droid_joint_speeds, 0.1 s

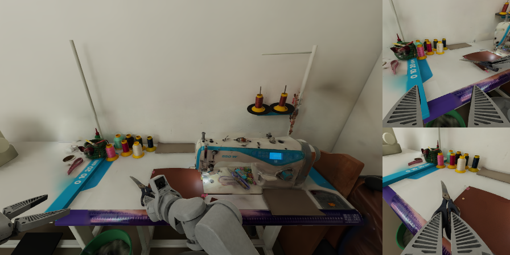R joints -73 -3 -45 -129 9 -68 -14, 304 189 55, 64 52 -56, 63 -78 0, 17. L joints 123 33 -55 -110 -35 17 -56, 230 489 109, 80 -37 -47, -42 -91 0, 119. Base. Camera -123 24 582, 89 0 -45, 0 -100 0

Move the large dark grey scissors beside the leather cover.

[0.16, 0.06, -0.06, 0.18, 0.02, 0.00, 0.08, 1.00, 0.00, 0.00, 0.00, 0.00, 0.00, 0.00, 0.00, 0.01, 0.000, 0.000, 0.00]
